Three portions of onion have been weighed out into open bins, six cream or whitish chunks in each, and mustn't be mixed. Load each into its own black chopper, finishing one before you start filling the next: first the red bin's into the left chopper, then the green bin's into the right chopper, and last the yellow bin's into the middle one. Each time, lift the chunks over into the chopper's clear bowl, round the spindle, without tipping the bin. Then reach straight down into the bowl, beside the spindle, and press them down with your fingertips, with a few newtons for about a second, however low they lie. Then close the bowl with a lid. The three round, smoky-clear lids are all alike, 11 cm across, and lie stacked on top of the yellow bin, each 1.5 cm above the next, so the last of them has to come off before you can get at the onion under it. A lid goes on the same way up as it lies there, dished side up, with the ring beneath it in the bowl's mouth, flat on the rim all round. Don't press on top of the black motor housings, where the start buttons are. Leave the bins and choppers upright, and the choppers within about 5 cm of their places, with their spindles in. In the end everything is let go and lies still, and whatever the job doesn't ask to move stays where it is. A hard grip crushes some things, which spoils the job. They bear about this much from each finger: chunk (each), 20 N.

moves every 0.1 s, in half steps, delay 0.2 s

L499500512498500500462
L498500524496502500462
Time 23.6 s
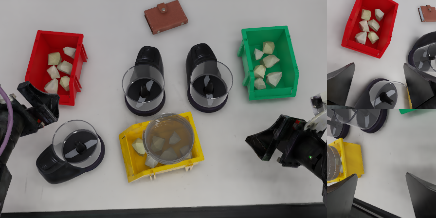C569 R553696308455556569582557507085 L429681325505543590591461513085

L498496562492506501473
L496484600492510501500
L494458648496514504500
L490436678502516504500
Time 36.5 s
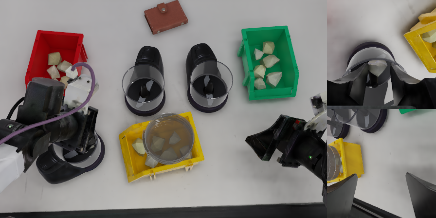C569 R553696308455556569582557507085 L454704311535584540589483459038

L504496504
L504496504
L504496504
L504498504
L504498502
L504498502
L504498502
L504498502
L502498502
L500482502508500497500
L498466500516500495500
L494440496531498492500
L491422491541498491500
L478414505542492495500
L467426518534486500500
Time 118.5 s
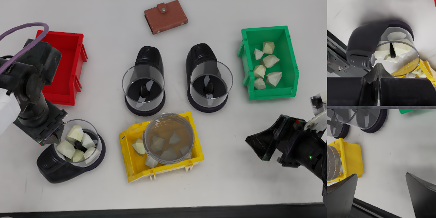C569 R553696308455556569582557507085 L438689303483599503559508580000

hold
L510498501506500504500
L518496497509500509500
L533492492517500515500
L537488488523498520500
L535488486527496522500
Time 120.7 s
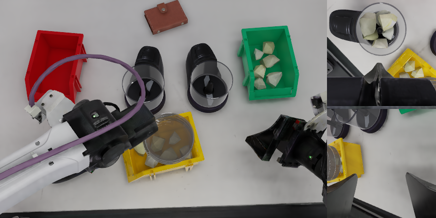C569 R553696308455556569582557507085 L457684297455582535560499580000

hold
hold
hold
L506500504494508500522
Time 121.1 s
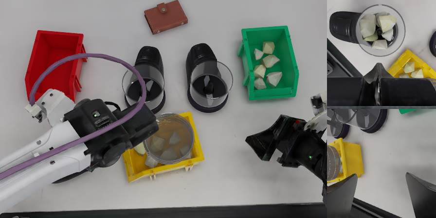C569 R553696308455556569582557507085 L457684298454582535560499580000

L511500509490514499522
L533498522476538496519
L552500531464558492500
L574502539457582487500
L590504538453600483500
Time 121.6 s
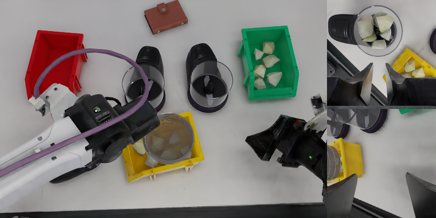C569 R553696308455556569582557507085 L458683300455583535566504575022

L598504536457612481500
L602502539461620479500
L604502539471624478500
L604498541477626476500
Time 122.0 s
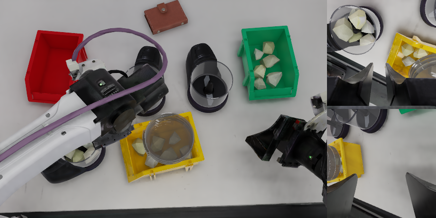C569 R553696308455556569582557507085 L468683306472591531590514542022

L604496539488626475500
L604492541496626474500
L594492538502612472500
L586490536506600474500
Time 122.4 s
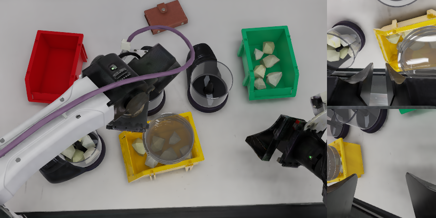C569 R553696308455556569582557507085 L479683311494596527599510487022

L572490531508576476500
L560490526508558476500
L549490521505538478500
L541490517505526480500
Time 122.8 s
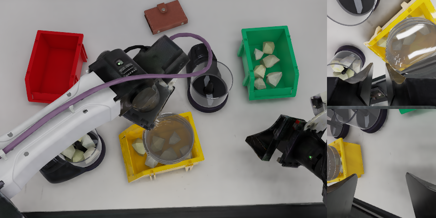C569 R553696308455556569582557507085 L487683314511596525585504448022

L535492514503516482500
L533492514503512482500
L533492514503510484500
L533492516505508482500
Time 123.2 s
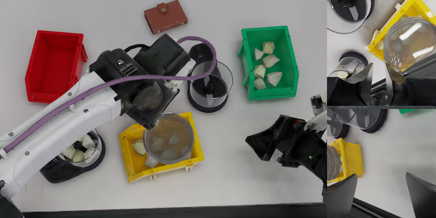C569 R553696308455556569582557507085 L488683315514596524580503439022

L529492516505506484500
L521494511503504488500
L512496507502502494500
L506498500
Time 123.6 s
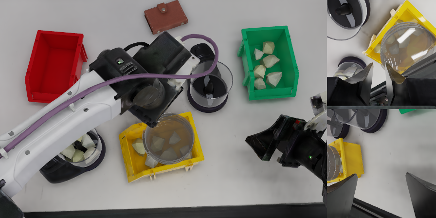C569 R553696308455556569582557507085 L491683317520595525578500437022

hold
hold
hold
hold
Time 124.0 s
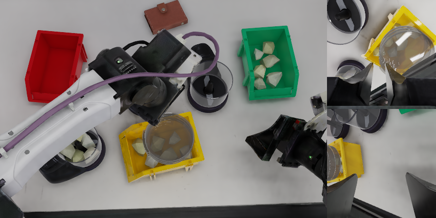C569 R553696308455556569582557507085 L493682317522594525577499436022

L498514496496500504500
L498526496493500508500
L498538496491500509500
L498544494489500511500
L498540494489500509500
L496534494491500507500
L496522494494500506500
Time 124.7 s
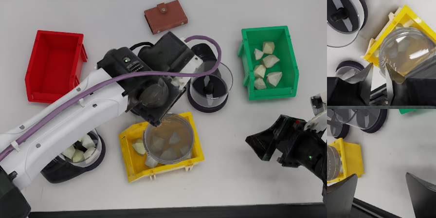C569 R553696308455556569582557507085 L493687317519596522577499436022

L496514494
L496510494
L496508494
L496508494
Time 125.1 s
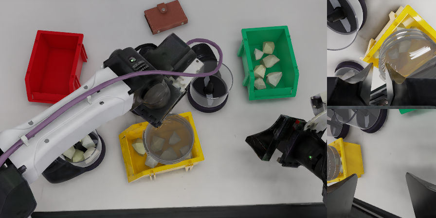C569 R553696308455556569582557507085 L493689317517596520577499436022

L496508494
L496508494
L496506494
L496504494
L496504494
L496504496
L496504496
L496504496
L496504496
L496504496
L496504496
L496504496
L498504498
L498502498
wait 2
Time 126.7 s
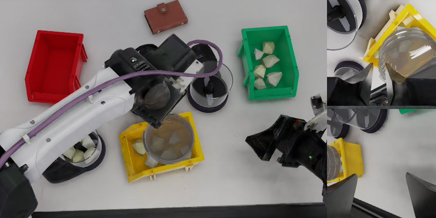C569 R553696308455556569582557507085 L493690317516597519577499436022

hold
L500502500500500500492
L500500500500500500492
L500500500500500500487
L500500500500500500490
L500500500500500500491
hold
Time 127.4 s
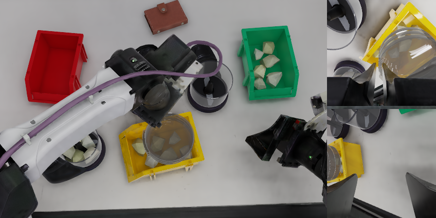C569 R553696308455556569582557507085 L492690317516597519577499436008

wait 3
L500492500502500498498
L500484500504500496498
L498458500509500493498
L498432498511500489498
L466404496517496485498
L436378496525494480498
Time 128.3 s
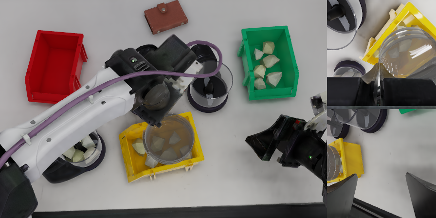C569 R553696308455556569582557507085 L492690317516597518577499436003

L398388495529490480498
L364420497527486484498
L352462496522486493498
L358488501518488497498
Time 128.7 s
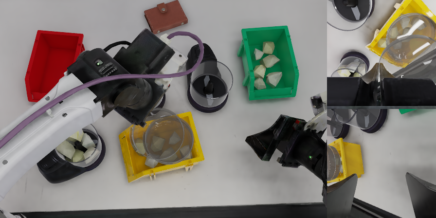C569 R553696308455556569582557507085 L483678315522594527579499439003

L367494507518492499498
L371492512520492499498
L373492514520494499498
L377496514520496501498
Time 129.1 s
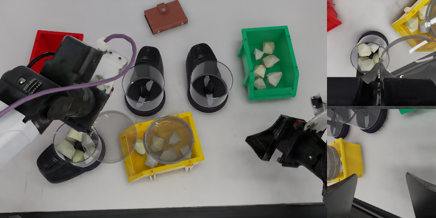C569 R553696308455556569582557507085 L458678312517593532586502448003

L413518516508502501498
L451538521498506502498
L486542523494510500498
L502538524494510500498
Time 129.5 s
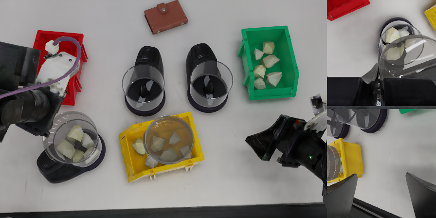C569 R553696308455556569582557507085 L439680311513593535589504455003

L503518522502506498498
L503500522508504497498
L503492520510502497498
L501490518510502497498
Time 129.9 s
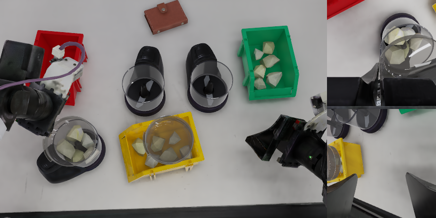C569 R553696308455556569582557507085 L438687311513595527588502452003

L501492516510500497498
L501492516510500497498
L501492514508500497498
L499492510506500498498
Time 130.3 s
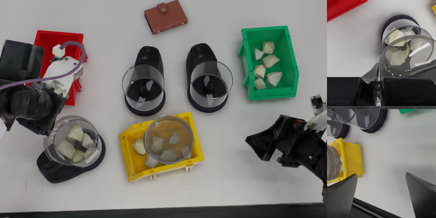C569 R553696308455556569582557507085 L438687312513595528587502452003

L500492504
L500492502
L500494500
L500496500
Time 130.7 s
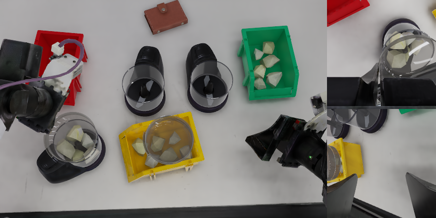C569 R553696308455556569582557507085 L438687314514594530587503452003

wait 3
L504506500496502500498
L508514499492504501498
L508514499494504502498
L506514500494504502498
L506510500
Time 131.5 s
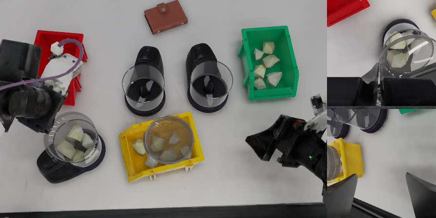C569 R553696308455556569582557507085 L438687314514594531587503451003

L504510500
L506510500
L506510500
L504508500
L504504500
hold
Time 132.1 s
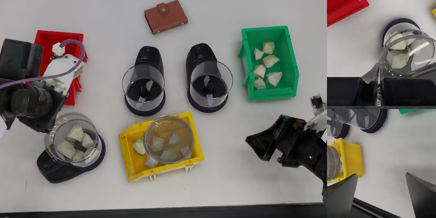C569 R553696308455556569582557507085 L438688314514595529587502451003

hold
hold
hold
hold
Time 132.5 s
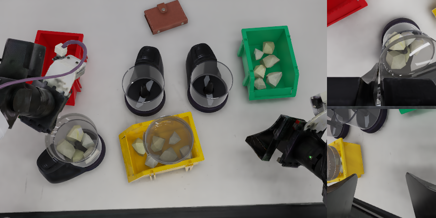C569 R553696308455556569582557507085 L438688314514595528587502450003

L502504500498500500498
L502510500496500500498
L502510500
L502506500
L502508500496500500498
L500510500494500502498
L500514500492500501498
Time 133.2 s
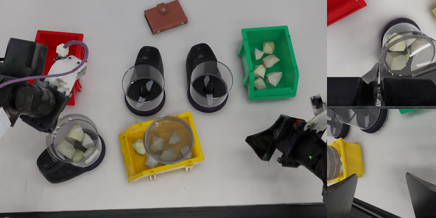C569 R553696308455556569582557507085 L439689314514595527587501450003

L500516500492500501498
L500512500494500502498
L502510500494500502498
L500506500
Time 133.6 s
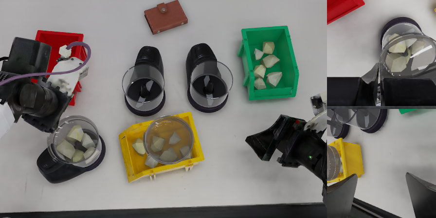C569 R553696308455556569582557507085 L439692314513597523587500450003

hold
L500500500498498500516
L500500500498498500516
L500500500498498500514
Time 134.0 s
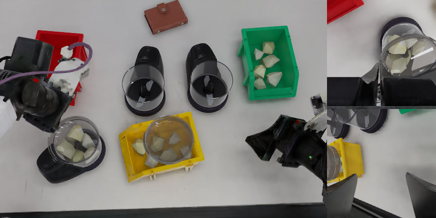C569 R553696308455556569582557507085 L439693314513597521586500450003

hold
L500496500
L500496500
L500494500
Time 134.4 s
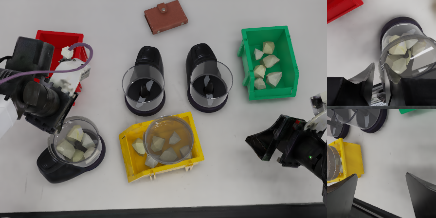C569 R553696308455556569582557507085 L439693314513597521586499450018

L500486500506500498500
L500476500510500499500
L500458498518500495500
L500440498526500494500
L500438498526500494500
L500448496522500495500
L498472496512500499500
L498488496
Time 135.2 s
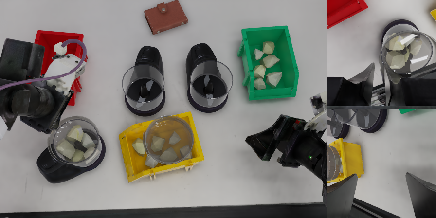C569 R553696308455556569582557507085 L439686314515594531587503450018

L498494496
L498494498
L498494498
L498494498
L498494498
L498496500
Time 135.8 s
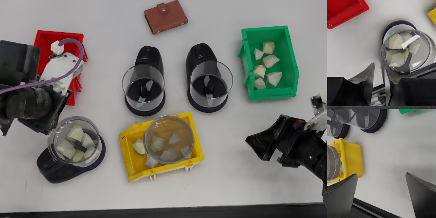C569 R553696308455556569582557507085 L439684314516593534586504450018

hold
hold
hold
hold
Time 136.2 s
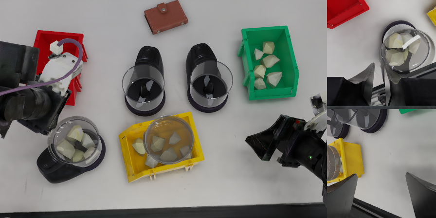C569 R553696308455556569582557507085 L439683314516592535586504450018

R510488501 L496494498506492498500
R518474501 L492486493510486495500
R526458530505486486468 L487476485521470487522
R526442558512472475468 L481476477527456482522
R511450601519446455477 L480494475525450482516
R502466626524428439500 L477508482519446483500
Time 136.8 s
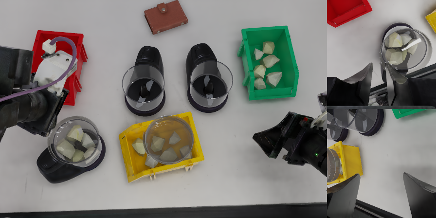C569 R557693310457557570583555507065 L439679312516589543589505456032

R495476644532414432500 L482516495511456487500
R492472652541408428500 L484518503507464488500
R494464650547402431500 L490518507505476492500
R494462648548400433500 L489518509502484496500
